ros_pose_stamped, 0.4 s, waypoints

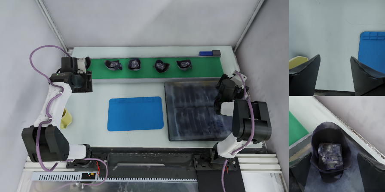R 379 -444 93, 72 -64 -27, -66 -75 4, 84. L 315 326 174, 54 3 -84, 6 -100 0, 56. Camera -173 9 950, 50 2 -86, 1 -100 -2
right_pose: {position: {x: 0.3793, y: -0.4438, z: 0.0933}, orientation: {x: 0.751, y: -0.269, z: 0.559, w: 0.227}}
right_gripper: {position: 0.0839}
left_pose: {position: {x: 0.3153, y: 0.3262, z: 0.1738}, orientation: {x: -0.958, y: -0.027, z: -0.284, w: 0.009}}
left_gripper: {position: 0.0557}

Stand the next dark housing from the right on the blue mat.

right_pose: {position: {x: 0.3798, y: -0.3770, z: 0.1672}, orientation: {x: 0.773, y: -0.123, z: 0.595, w: 0.183}}
right_gripper: {position: 0.0359}
left_pose: {position: {x: 0.3154, y: 0.3262, z: 0.1738}, orientation: {x: -0.958, y: -0.027, z: -0.285, w: 0.009}}
left_gripper: {position: 0.0560}
